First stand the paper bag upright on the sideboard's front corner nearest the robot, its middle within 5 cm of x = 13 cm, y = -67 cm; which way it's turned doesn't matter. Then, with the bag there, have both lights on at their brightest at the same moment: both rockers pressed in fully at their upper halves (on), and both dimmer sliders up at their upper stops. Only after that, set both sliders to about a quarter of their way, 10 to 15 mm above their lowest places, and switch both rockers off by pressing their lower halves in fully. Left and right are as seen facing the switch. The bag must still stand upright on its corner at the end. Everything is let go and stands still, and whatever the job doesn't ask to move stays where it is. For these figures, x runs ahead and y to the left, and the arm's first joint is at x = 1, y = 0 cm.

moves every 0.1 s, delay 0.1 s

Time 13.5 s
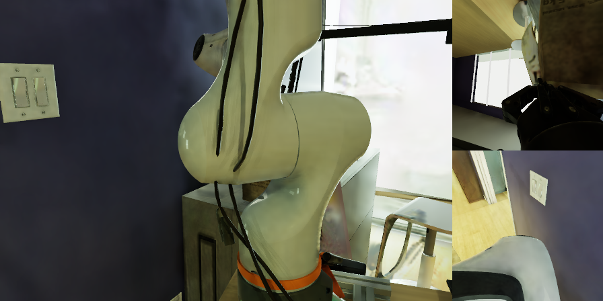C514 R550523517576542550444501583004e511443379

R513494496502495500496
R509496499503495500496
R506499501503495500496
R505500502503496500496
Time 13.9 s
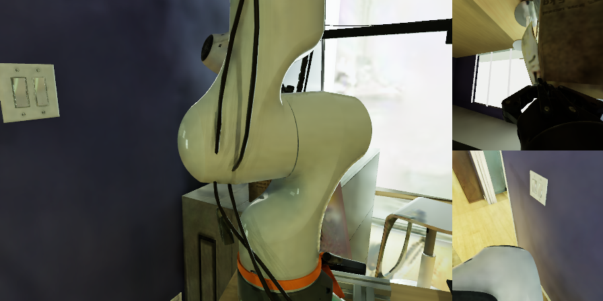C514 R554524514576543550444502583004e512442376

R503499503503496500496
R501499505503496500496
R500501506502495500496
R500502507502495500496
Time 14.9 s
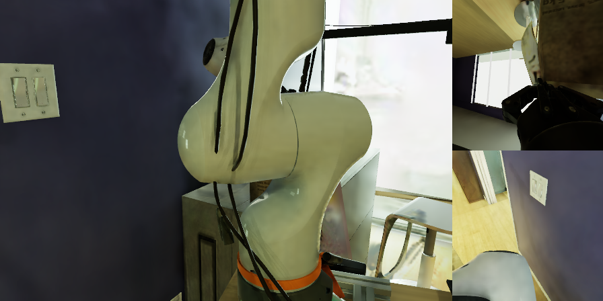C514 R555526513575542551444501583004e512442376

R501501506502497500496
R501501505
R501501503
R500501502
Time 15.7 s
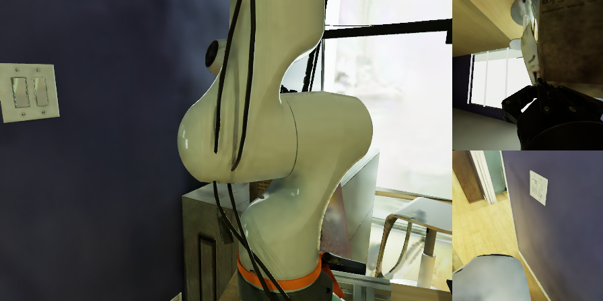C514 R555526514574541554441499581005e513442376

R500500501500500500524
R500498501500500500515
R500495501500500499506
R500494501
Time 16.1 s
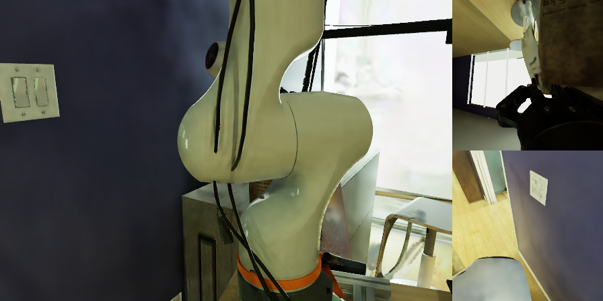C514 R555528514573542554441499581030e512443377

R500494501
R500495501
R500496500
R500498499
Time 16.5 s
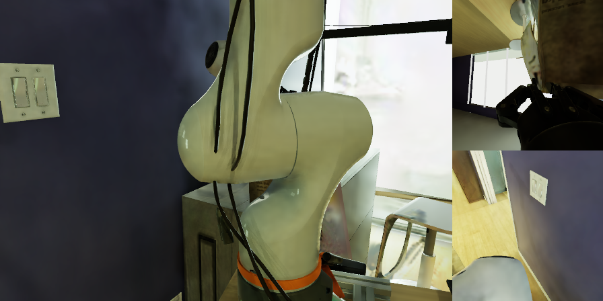C514 R555527515573541554441499581030e512443377

R500499499
hold
R491492492
R482486485
R472478478499498501500
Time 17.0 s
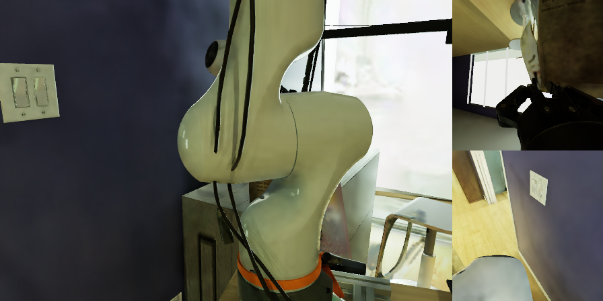C514 R555526515573541554441499581030e513442376

R465474470497497503500
R460469461494492507500
R457465455492488509500
R469475461493490508500
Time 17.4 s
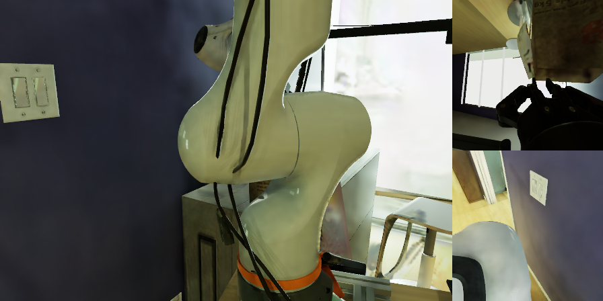C514 R545517511569543558436500577030e514441368

R480488470496493507500
R490501479497497505500
R494510487497499504500
R494512492497499504500
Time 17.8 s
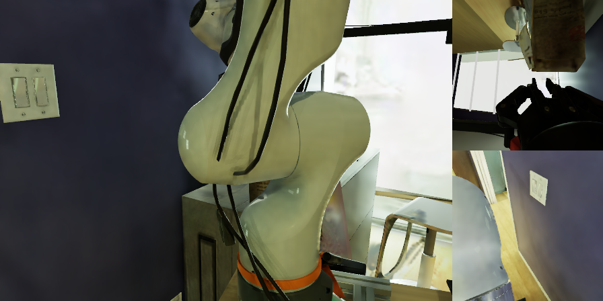C514 R540510504564547561431500572030e518440355

R494511495498500503500
R496507496498500503500
R498503497
hold
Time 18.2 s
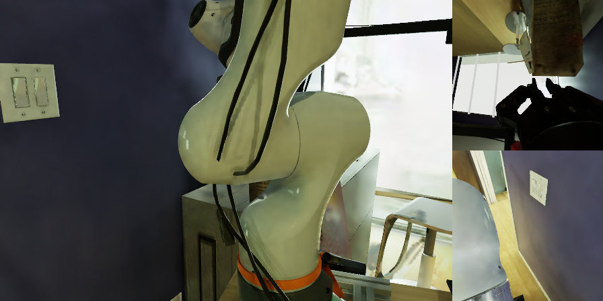C514 R538513503563550560431500572030e518440355

hold
hold
hold
hold
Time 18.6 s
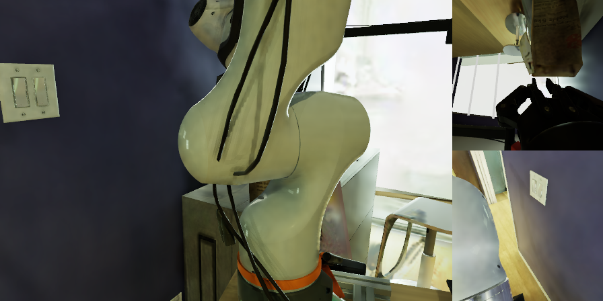C514 R538513503562550560431500572030e518440355

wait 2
R499501500e500500500
R495502499499498500500e501500499
R488503498497496501500e501500497
R480504497495494502500e502500495
R473504495493491502500e504500493
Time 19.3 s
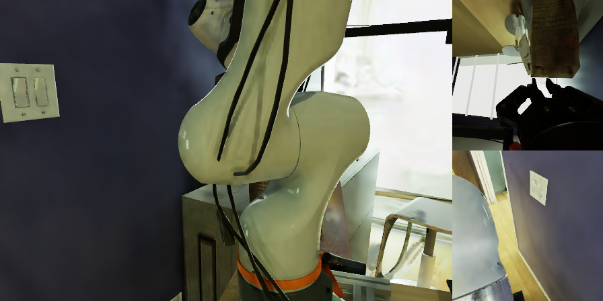C514 R536513502560552561429500570030e518440354

R466504493491489502500e505501491
R459505491490486503500e506501489
R454505489489484503500e507501487
R449505487488481504500e509502486
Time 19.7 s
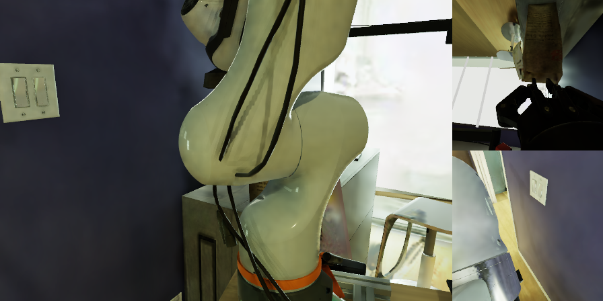C514 R525515501551559562421504561030e520440352

R445503484488479504500e510502485
R441501482489476504500e512502484
R439499480490474504500e513503483
R437497478491473504500e515503483
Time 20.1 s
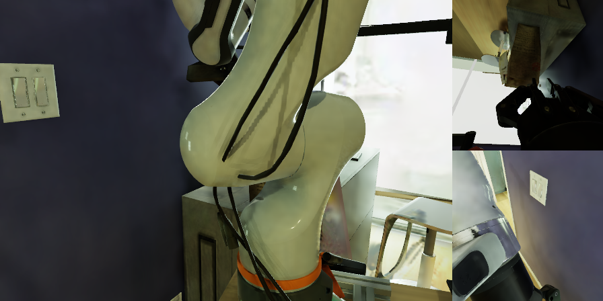C514 R507516497534569564409506541030e522441348

R436495477492471504500e516504484
R436492475493470503500e517504485
R437490474495470503500e518505485
R439487473497470504500e518505486
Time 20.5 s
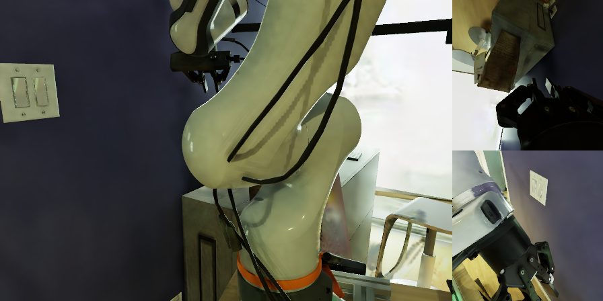C514 R486514490511576564401504512030e526442344

R441485472499470504500e519506487
R444483472501470504500e520506488
R448482472503471504500e520507489
R452482472504472504500e520507490
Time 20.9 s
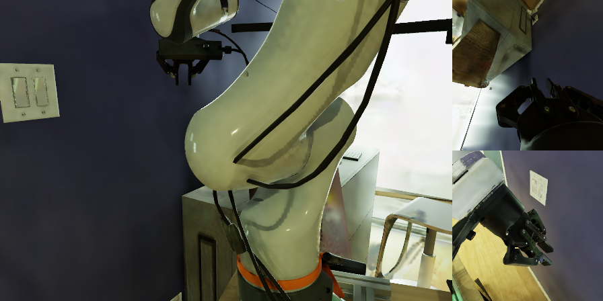C514 R467508483486576563402499480030e532443340

R457482472505474503500e520507491
R462482473506476503500e519507493
R466482475506478503500e518507494
R470483477507480503500e517506495
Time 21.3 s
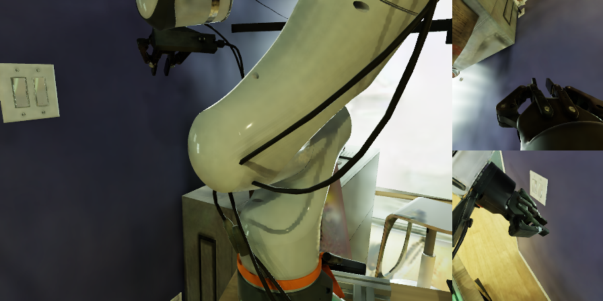C514 R453502475466572561411497454030e537445338

R474484480507482503500e515506496
R478487482506485502500e514505498
R482489484506487502500e512505499
R485491487505490502500e510504499
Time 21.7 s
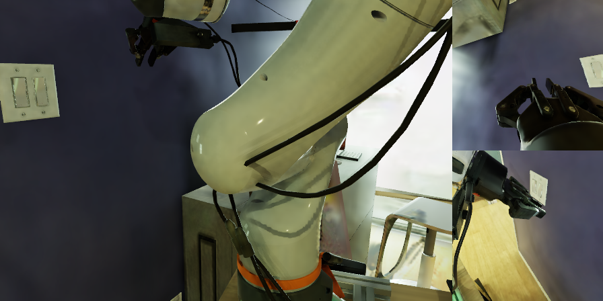C514 R445496469453566558421498439030e542447336

R489494490504492501500e507503500
R493497494502495501500e504501500
R495500497501497500500e502500501
R497501499
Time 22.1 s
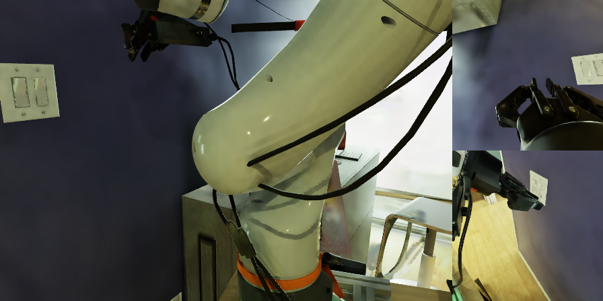C514 R443493466447563557426499433030e544448336

R497502499
R497502500
R497502500
R497502500
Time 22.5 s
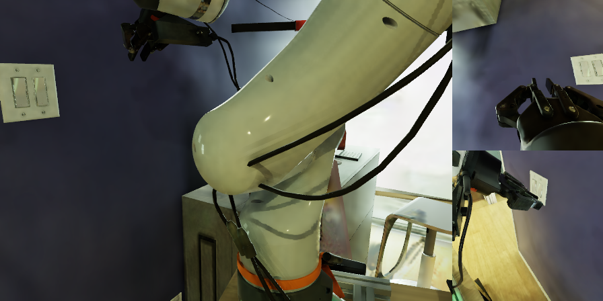C514 R442493465447563557427499432030e545448336

R498502501
R499502501
R499501502
R499501502
R499501502
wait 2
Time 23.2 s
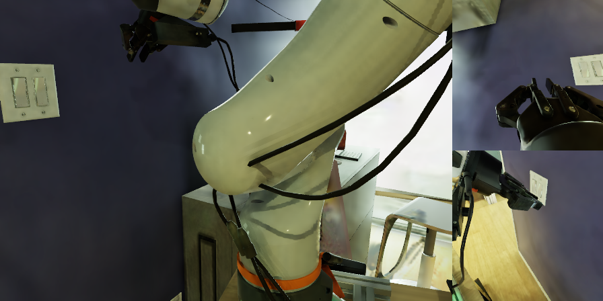C514 R442494465447563556427499432030e544448336

hold
hold
hold
R500498501
R500498501
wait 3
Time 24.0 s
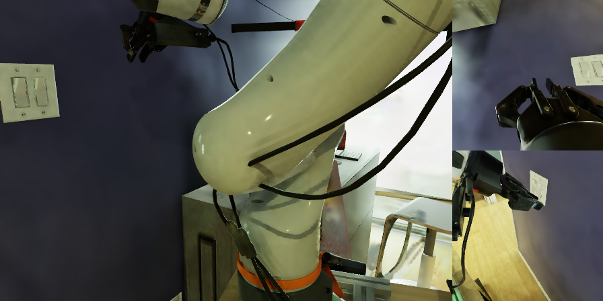C514 R442494466447563556427499432030e544448336

hold
hold
hold
hold
R489502490500498501476
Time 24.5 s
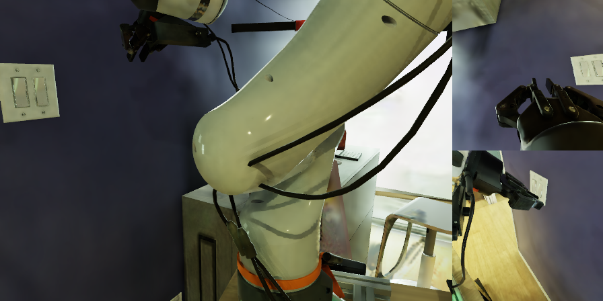C514 R442493466447563557427499432030e544448336

R477503480501496502476
R468504472502494502479
R462506467502494503482
R462508465502494504491
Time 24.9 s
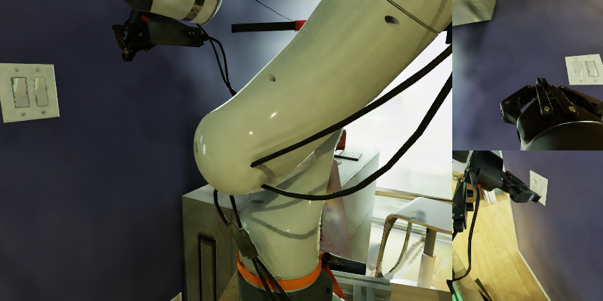C514 R436493461444562555430500428007e544448337

R464509466502494504494
R464509466502494505500
R464509466501494505500
R465508466501494505500
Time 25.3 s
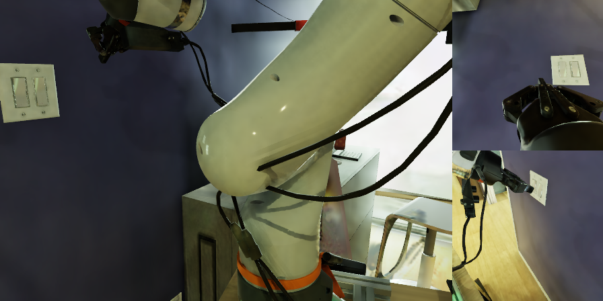C514 R424495452438559552436501423000e544447339

R465508466501494504500
R465508466501494504500
R467507468501495504500
R476506476501497504500
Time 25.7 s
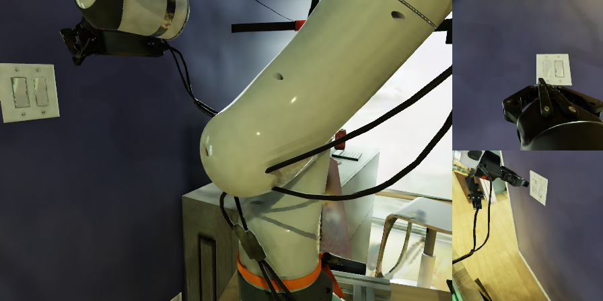C514 R413496443433556548442500419000e542446341

R481506480501498503500
R484506483500498503500
R486505484500498503500
R487505485500498503500
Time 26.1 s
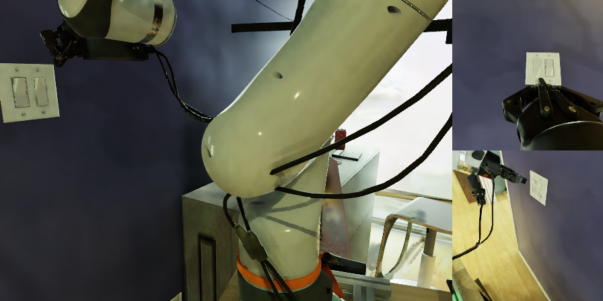C514 R406497437430554547445501416000e540445343

R489504486
R491504488
R493504489500499502500
R494503490
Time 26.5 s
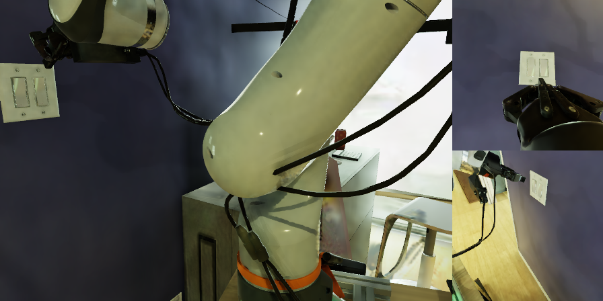C514 R402498434428553545447501415000e538444344

R494503491
R494503491499499502500
R496502492
R498502495
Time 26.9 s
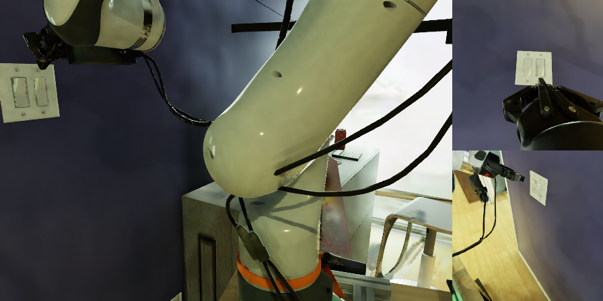C514 R400498432427553544448501414000e537444344

R500501497
R501501498
R501501498
R501501498
R501501498
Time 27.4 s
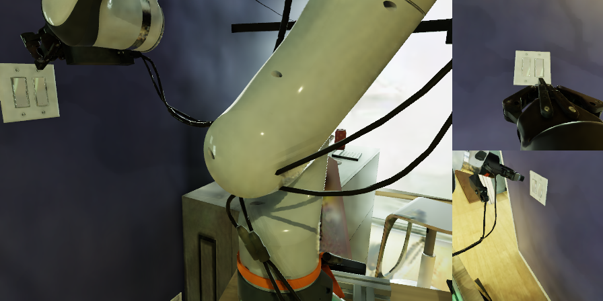C514 R399498431427552544449500414000e537444345

R502502498
R502502498
R502501499
hold
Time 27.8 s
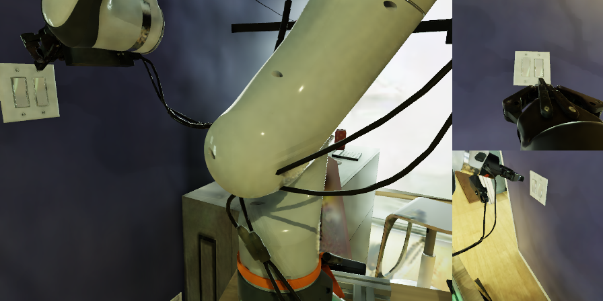C514 R399499431427552544448499414000e537444345

hold
hold
hold
hold
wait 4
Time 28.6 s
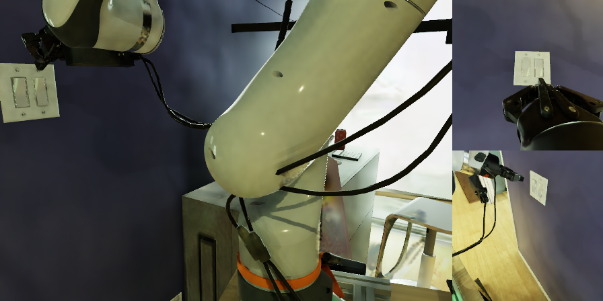C514 R399498431426552544448499414000e537444345

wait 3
R490512503
R481521506
R479523508
R475525511
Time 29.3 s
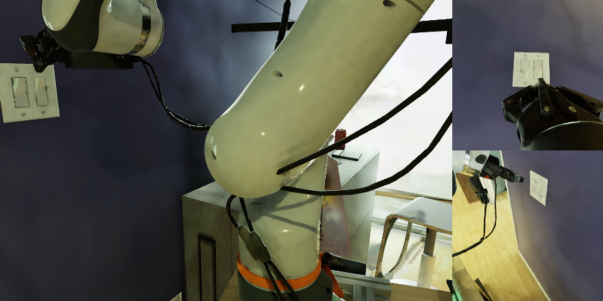C514 R398501431426552544449499414000e535443346

R474523513
R473518514
R474514514
R479508512
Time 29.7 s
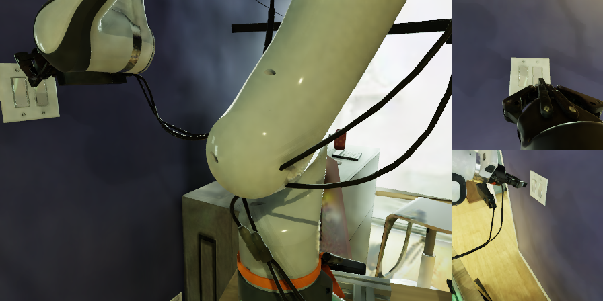C514 R394508432427552543449499414000e528441350

R480504512
R482501511
R482499511
R482499511
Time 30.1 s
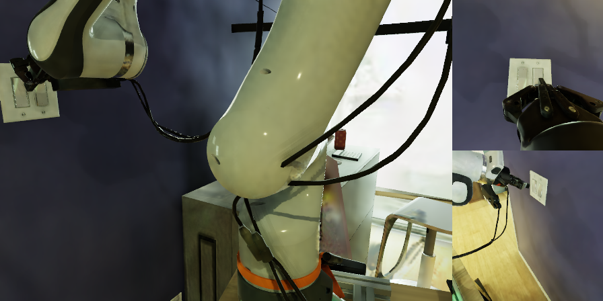C514 R391510434427552543449499414000e523440353

R485500510
R487500508
R489500507
R490499506
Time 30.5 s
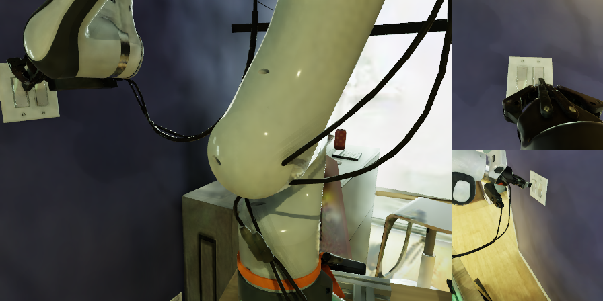C514 R389510435427552543449499414000e521440354

R490499506
R489499507
R490499506
R492500505
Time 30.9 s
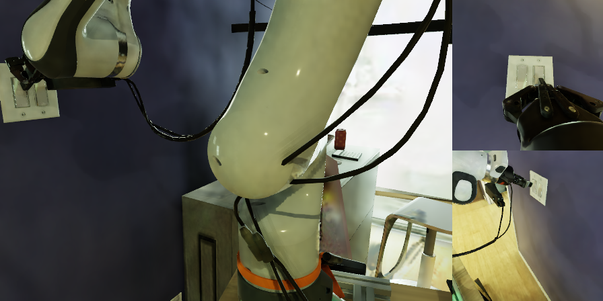C514 R387509436427552544449499414000e520440355

R494500504
R495499503
R496499503
R496499503
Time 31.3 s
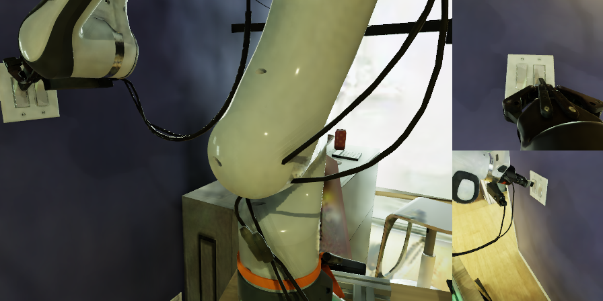C514 R386509437427552544448499414000e518440356

R496499503
R497500502
R497500502
R498500502
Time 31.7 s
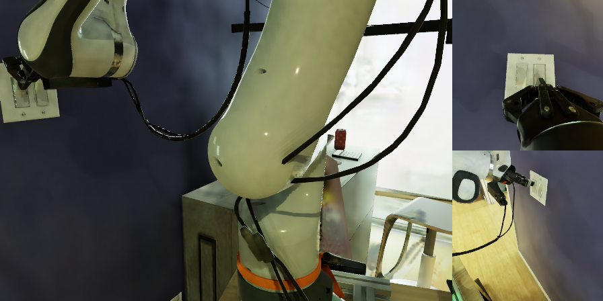C514 R386509437427552544448499414000e518440356

R498500502
R498500502
R498500502
R498500501
hold
R500500500
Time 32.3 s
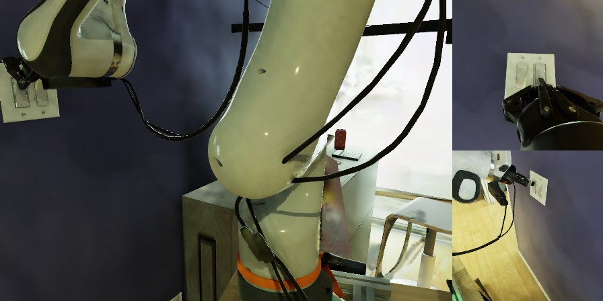C514 R385509437427552544448499414000e518440356

hold
R501500499
R502500499
R502500498
R503499498
R504499497
R505499497
R505499497
R513505497e509500497
R528517497e516501499
R535524495e520501500
R531521492e519501499
R522512489
R514503487
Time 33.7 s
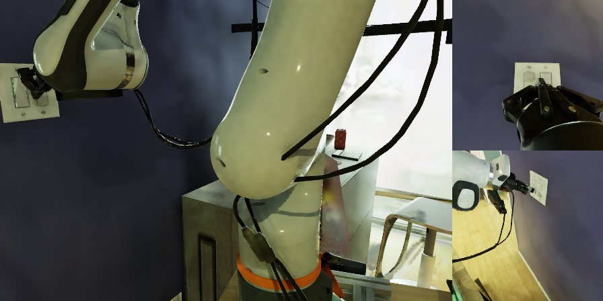C514 R391515439427552545447499416000e519440358

R510498488
R509498490
R509498490
R509499492
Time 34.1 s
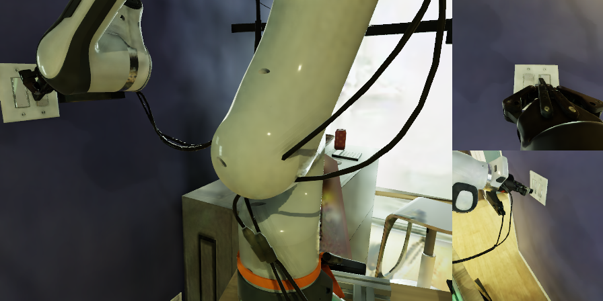C514 R392515438427552545447499415000e520440357

R507499494
R504500497
hold
hold
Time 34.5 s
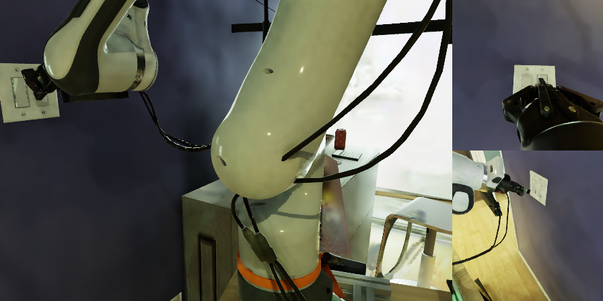C514 R394514436426551544449499414000e523440356

R498501503
R498501503
R498501503
R498501503
R498501503
R498501503
R498501503
R498501502
R498500502
hold
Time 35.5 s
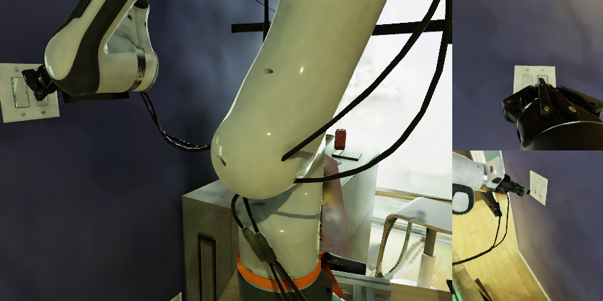C514 R394515436426552544448499414000e523440356

hold
hold
hold
R495501502
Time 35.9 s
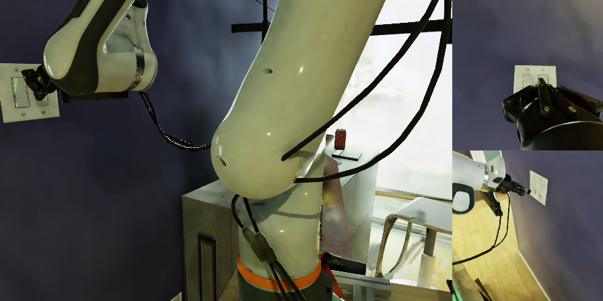C514 R394515436427552544448499414000e522440357

R490502505
R487502507
R486502508
R486502507
R488501505
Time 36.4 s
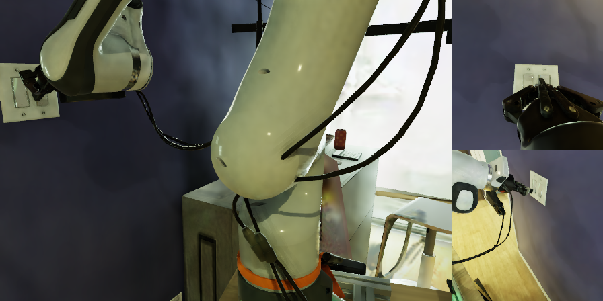C514 R391515438427552544448500415000e519440358

R491500502
R494499500
R494498499
R493498500
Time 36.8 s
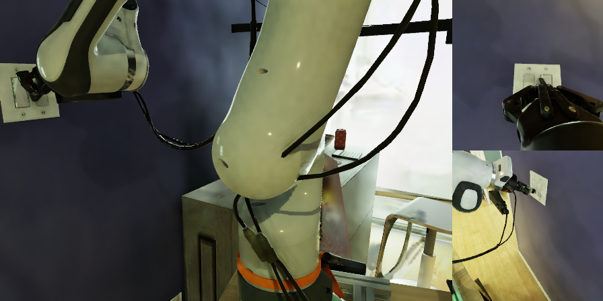C514 R389515440427552544448500415000e517440359

R492498501
R491498502
R493499501
R494500499
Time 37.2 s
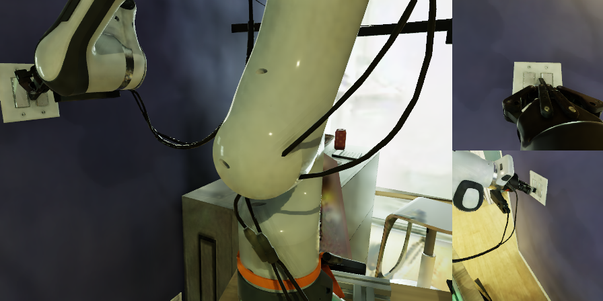C514 R388515441427552544448500415000e516440360

R495499499
R495499499
R495499499
R495499499
R495499499
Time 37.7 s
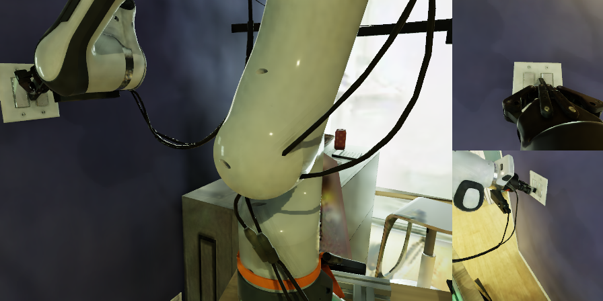C514 R388515441427552544448500415000e516440360

R495499499
R495494499
R495489499
R495484499
R494479499
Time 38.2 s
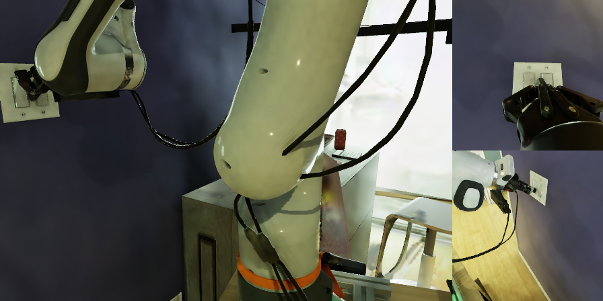C514 R388515441427553544448499415000e516440360

R494474500
R494471500
R494469500
R493469500
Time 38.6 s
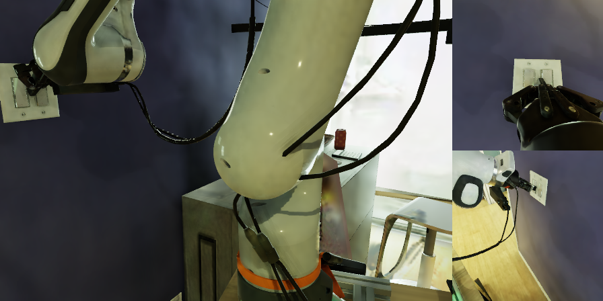C514 R388512441428554543448499415000e518440359

R493475500
R493480500
R493485500
R493487500
